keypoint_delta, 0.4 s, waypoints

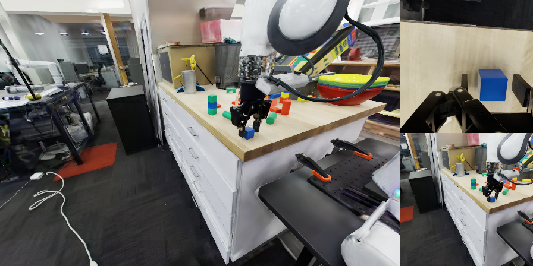R 146 228 417, 0 100 0, -89 0 -46, 57. Camera 249, -3 47 88, 100 6 0

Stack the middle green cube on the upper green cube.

R497418506495500499503500503
